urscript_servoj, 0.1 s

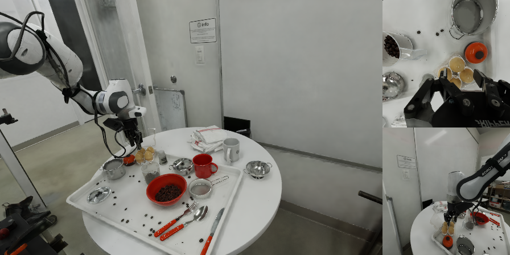R joints 21 57 -3 -81 4 138 28, 676 229 115, -1 0 -100, 19 98 0, 58. Camera 137 -514 610, 73 52 -44, 53 -84 -11
servoj([0.3660, 0.9946, -0.0569, -1.4145, 0.0627, 2.4083, 0.4858])
rq_move(81)

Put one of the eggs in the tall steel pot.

servoj([0.3654, 1.0504, -0.0569, -1.3752, 0.0666, 2.4244, 0.5102])
